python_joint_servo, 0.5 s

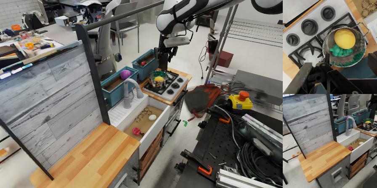R joints -21 54 -2 -72 2 129 7, 708 -289 213, 5 -1 -100, 52 86 2, 69. Camera 299 471 686, 46 -60 -65, -79 -61 0
arm.servo_j([-0.364, 0.947, -0.040, -1.250, 0.043, 2.256, 0.128])
arm.gripper.move(0.069)

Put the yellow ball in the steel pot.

arm.servo_j([-0.368, 0.924, -0.038, -1.312, 0.047, 2.268, 0.119])
